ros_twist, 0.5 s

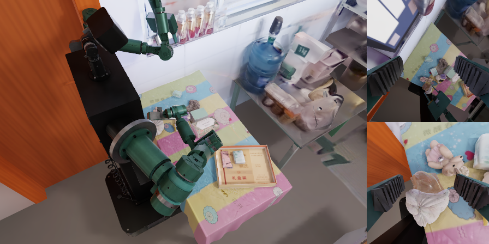R 185 186 75, -1 59 -81, 94 -27 -21, 79. L 397 434 397, 28 -1 -96, 60 -78 18, 80. Camera -75 -649 1230, 27 52 -81, 89 -46 0

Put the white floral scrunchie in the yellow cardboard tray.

right_twist: {linear: {x: 0.000, y: 0.005, z: -0.006}, angular: {x: 0.00, y: 0.00, z: 0.00}}
right_gripper: {position: 0.080}
left_twist: {linear: {x: 0.000, y: 0.000, z: 0.000}, angular: {x: 0.00, y: 0.00, z: 0.00}}
left_gripper: {position: 0.080}
